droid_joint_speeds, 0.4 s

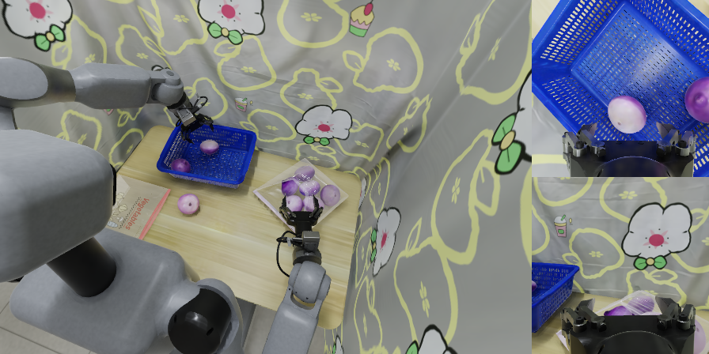R joints -97 63 71 135 38 -35 -27, 419 -309 176, 92 29 -26, 31 -95 0, 88. L joints 109 73 -60 -84 -44 -7 46, 585 122 124, 20 -10 -97, -74 63 -22, 87. Camera -10 -332 942, 51 16 -85, 31 -95 0

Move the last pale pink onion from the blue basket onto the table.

[0.00, 0.00, 0.00, 0.00, 0.00, 0.00, 0.00, 0.00, 0.24, 0.07, 0.02, 0.08, 0.06, 0.04, -0.17, 0.00]
